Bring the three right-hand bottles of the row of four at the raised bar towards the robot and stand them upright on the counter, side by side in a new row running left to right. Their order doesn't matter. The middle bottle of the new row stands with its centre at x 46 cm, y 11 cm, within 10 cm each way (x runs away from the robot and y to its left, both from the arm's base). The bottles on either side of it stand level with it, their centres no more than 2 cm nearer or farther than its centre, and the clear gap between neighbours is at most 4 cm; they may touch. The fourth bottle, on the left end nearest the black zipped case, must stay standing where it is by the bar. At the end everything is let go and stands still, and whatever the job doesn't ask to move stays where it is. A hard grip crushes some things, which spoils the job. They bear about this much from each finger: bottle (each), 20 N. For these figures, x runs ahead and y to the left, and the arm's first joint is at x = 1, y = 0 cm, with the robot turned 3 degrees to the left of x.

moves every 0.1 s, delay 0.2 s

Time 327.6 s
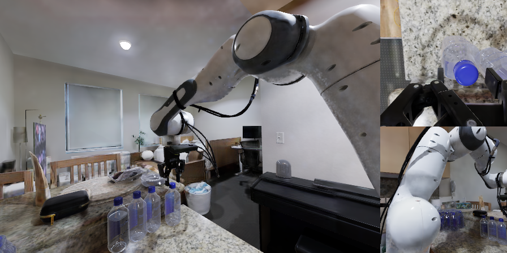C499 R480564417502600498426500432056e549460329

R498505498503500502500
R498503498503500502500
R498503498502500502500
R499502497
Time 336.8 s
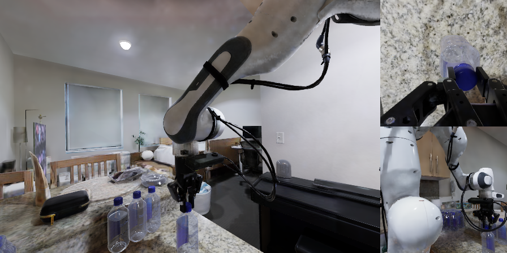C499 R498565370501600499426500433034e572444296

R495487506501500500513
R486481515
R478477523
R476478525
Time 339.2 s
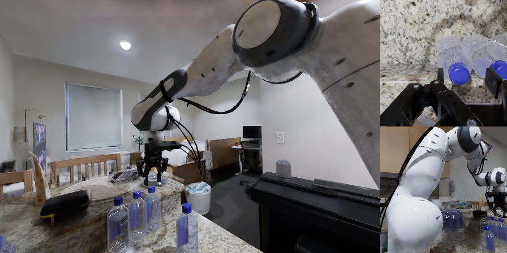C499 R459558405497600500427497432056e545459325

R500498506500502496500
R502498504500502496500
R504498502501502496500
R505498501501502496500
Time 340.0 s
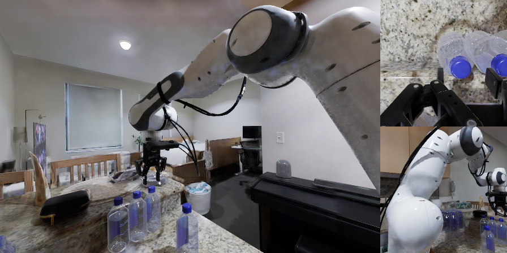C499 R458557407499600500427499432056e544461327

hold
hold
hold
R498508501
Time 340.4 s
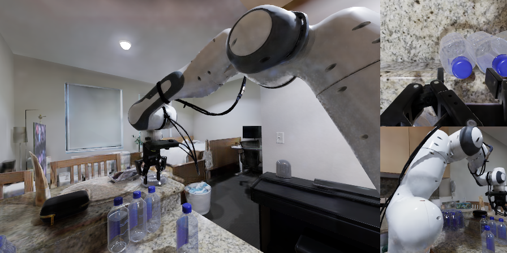C499 R459557407500600500426501433056e543462327

R497516502
R495522503
R494525505
R492521507
R492517507
R493510507501500502475
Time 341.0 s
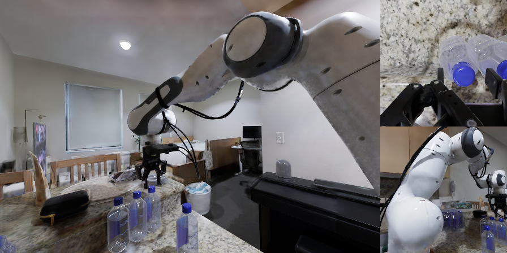C499 R459563406502600499426501433056e542463328

R494505506501500502475
R494502505502500502478
R495501504502500502488
R496493503
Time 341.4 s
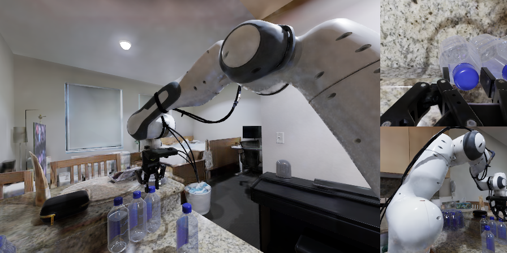C499 R458566407502600498426501433039e541465330

R497485503
R510482495
R523481485
R527484481
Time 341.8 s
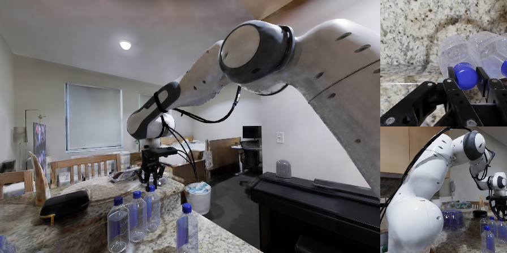C499 R457564408501600500426501433032e541464329

R532488470
R533492461
R533496454
R529497447
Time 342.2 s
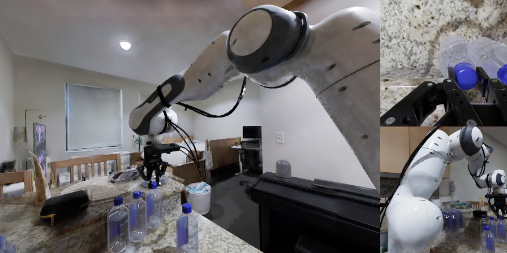C499 R462561404502600500426501433032e544460326

R525497442
R522497441501500503500
R520497440501500503500
R520497441500501503500
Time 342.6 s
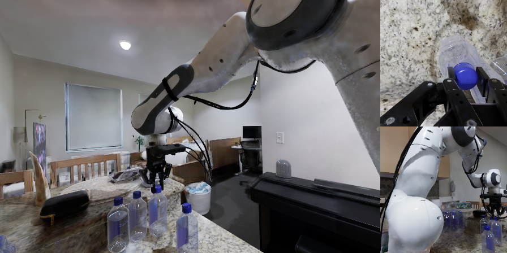C499 R468561392503600499427502432032e550454318

R519498442500501503500
R520498443500501504500
R521498445500501504500
R521498450500502504500
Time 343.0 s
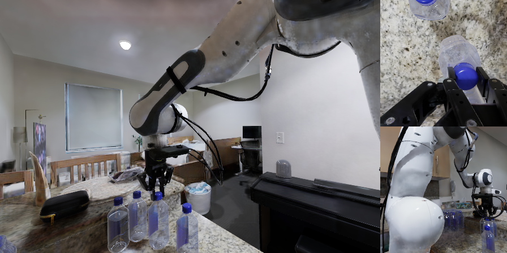C499 R472560378504600500427503432032e557449310

R518498460500502504500
R517500467500502504500
R515501472500501505500
R514503475500501505500
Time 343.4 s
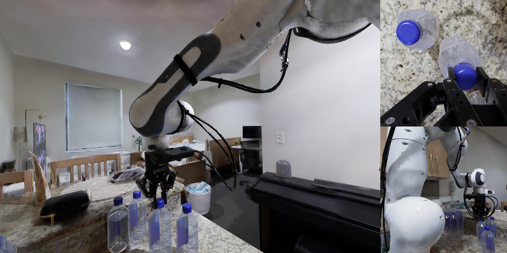C499 R477560365504600500427503432032e563446302

R513503477500501504500
R511502480499501504500
R508501482499502504500
R507502485499502504500
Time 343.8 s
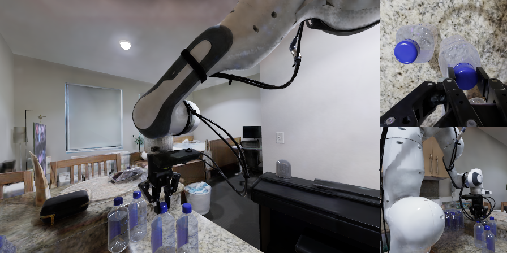C499 R480561361504600501427503431032e566445299

R506504486500502504500
R506506487500501504500
R505506487500501504500
R504504489499501504500
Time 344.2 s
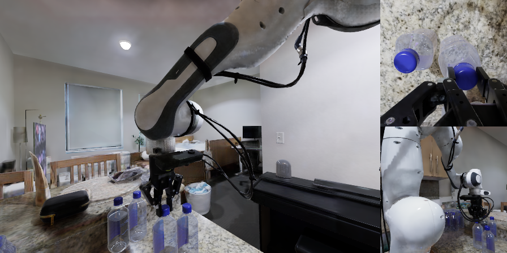C499 R481562359503600500427503432032e567444297

R503502490499501504500
R502500491499501504500
R502499492500501504500
R501499492500501504500
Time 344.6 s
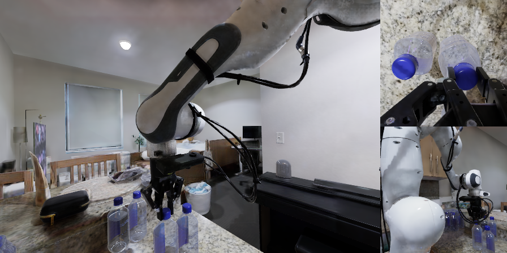C499 R482563358503600500427503432032e568444297

R501499492499501504500
R502499493499501503500
R502499496
R502500498
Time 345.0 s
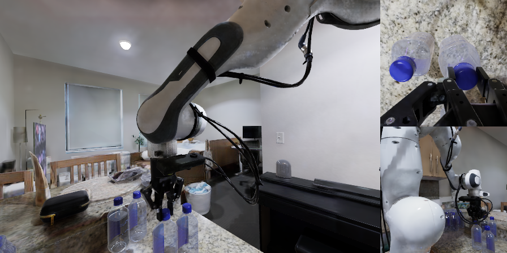C499 R482563356501600500426501433032e569444295

hold
hold
R499501502
R499500502
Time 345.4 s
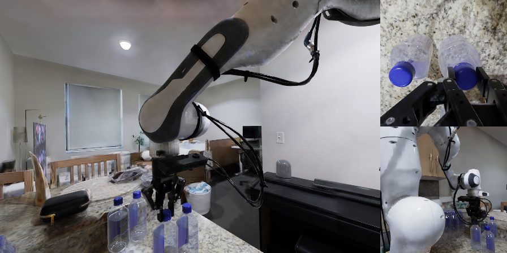C499 R483563355500600500426500433032e570444294

R499500502
R499500502
R499500502
R499500502
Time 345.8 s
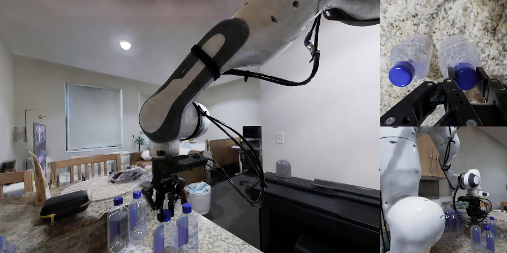C499 R483563355500600500426500433032e570444294

R499500502
R498500501
R498500501
R498500501
R498501501
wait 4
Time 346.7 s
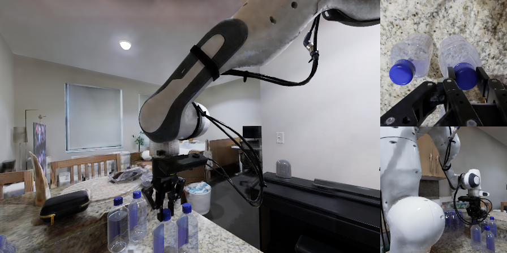C499 R482563356500600500426500433032e570444295

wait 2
R501503499
R501506499
R501508499
R501509500
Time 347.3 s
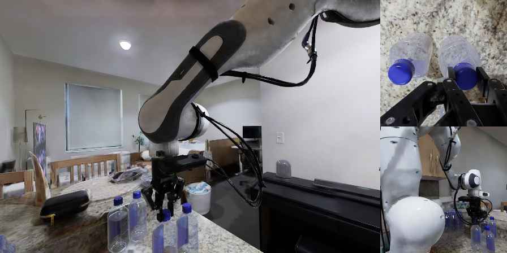C499 R482564356500600499426500433032e569444295

R501508500
R500506501
R500504500501500501524
R500503500502500501524
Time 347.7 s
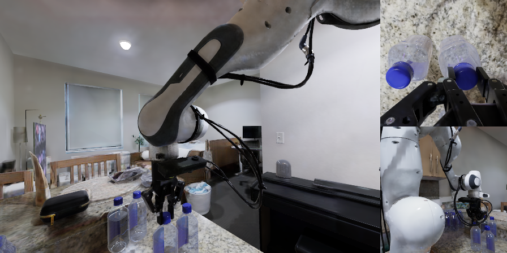C499 R482565356501600499426500433032e568444296

R497495504502500501522
R495487507502500500513
R487481517
R480476525
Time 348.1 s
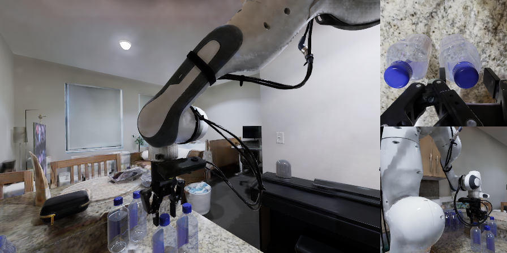C499 R481565356500600499426499432056e568444296

R479478528
R476486533
R474494537499499497500
R473499539500499496500
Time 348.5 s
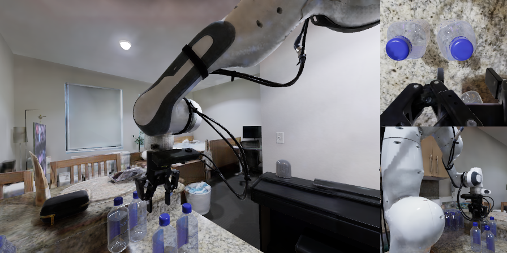C499 R475558362497600500426498433056e565445299

R471502542500499496500
R470502543500499496500
R470502542500499496500
R470501543500499496500
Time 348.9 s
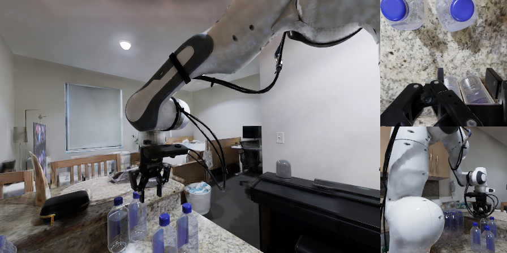C499 R467557371496600500426497433056e559448306

R472501542501499496500
R475501540501499495500
R483501532501499495500
R486500527501499495500
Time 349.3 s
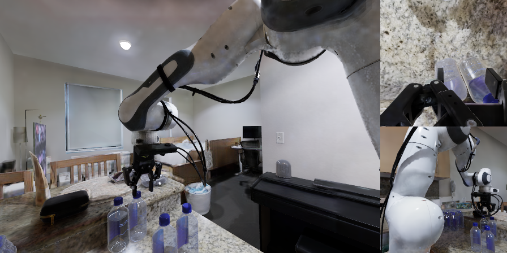C499 R457557381496600499426496433056e551452315

R489500524502499496500
R491499521502499496500
R494499519502499496500
R497499516502499495500
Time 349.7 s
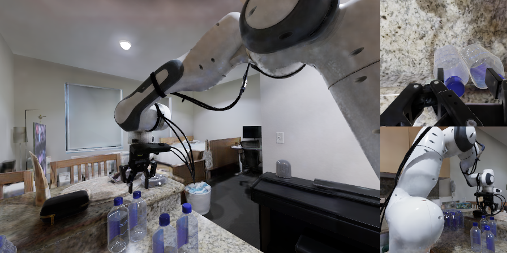C499 R450557388496600498425496433056e545457321

R499499514502499495500
R500499513502499495500
R500499512502499496500
R500499513502499496500
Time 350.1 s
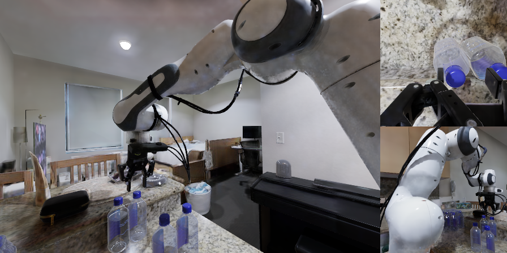C499 R448557391497600498425496433056e543460323

R501499512502499496500
R503499510502499495500
R504500507502499495500
R506500506502499495500
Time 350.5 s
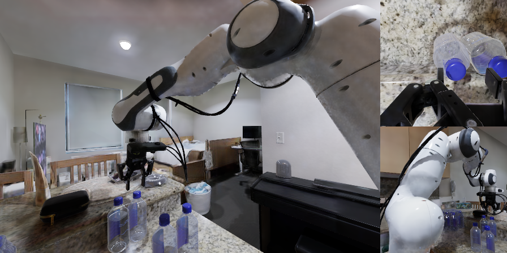C499 R446557393496600498425496433056e541461324

R506499505502499496500
R507499504502499496500
R507499504502499496500
R506499503502499496500
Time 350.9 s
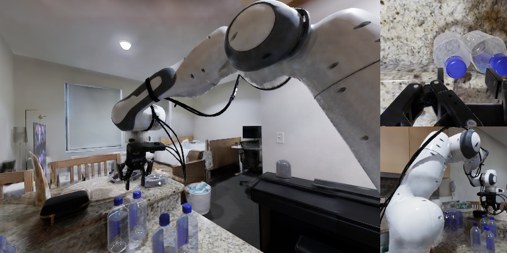C499 R446557394497600498426496433056e541462325

R503499502502499497500
hold
hold
hold
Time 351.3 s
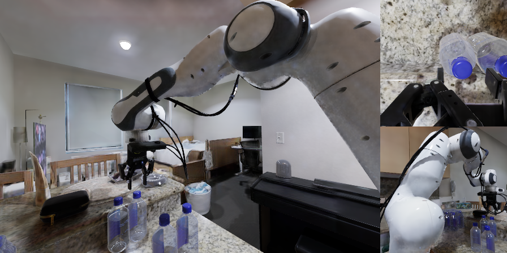C499 R447557395500600500426500432056e540462325

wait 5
R498508500
R496516502
R495522503
R493525505
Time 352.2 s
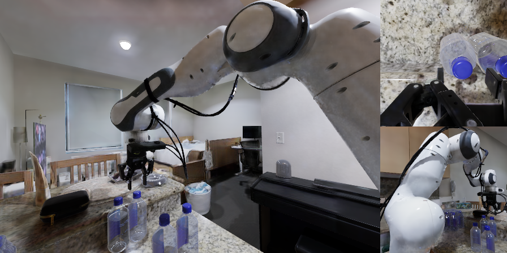C499 R447558395501600500427501432056e540463325

R491521506
R491517506
R492510505502501502475
R494505504502501503475
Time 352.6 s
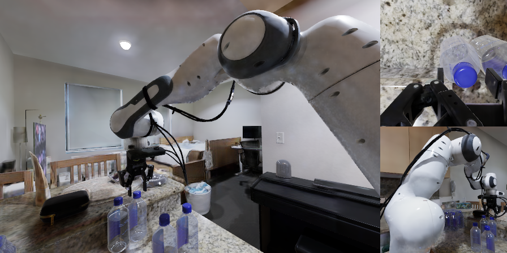C499 R447565395502600498427501432056e538465327

R494502504502501503478
R495501503502501502488
R497494502
R497486502
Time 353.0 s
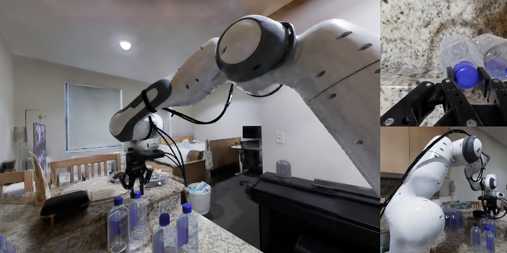C499 R446566396502600499427501432032e537466327

R509483492
R521481482
R525484478
R529488466
